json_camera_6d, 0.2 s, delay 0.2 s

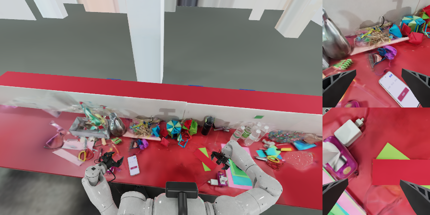R 470 466 1172, -13 73 67, -66 -57 49, 89. L -332 366 1078, 32 -17 93, 91 34 -25, 90. Camera 1279, 1 -66 -75
{"right": {"position": [0.470, 0.466, 1.172], "rotation": [-0.741, 0.372, -0.558, -0.658, -0.569, 0.494], "gripper": 0.089}, "left": {"position": [-0.332, 0.366, 1.078], "rotation": [0.272, -0.925, -0.267, 0.908, 0.339, -0.248], "gripper": 0.090}}

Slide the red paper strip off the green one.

{"right": {"position": [0.470, 0.478, 1.186], "rotation": [-0.737, 0.373, -0.564, -0.663, -0.563, 0.494], "gripper": 0.036}, "left": {"position": [-0.332, 0.366, 1.078], "rotation": [0.272, -0.925, -0.267, 0.908, 0.339, -0.248], "gripper": 0.090}}
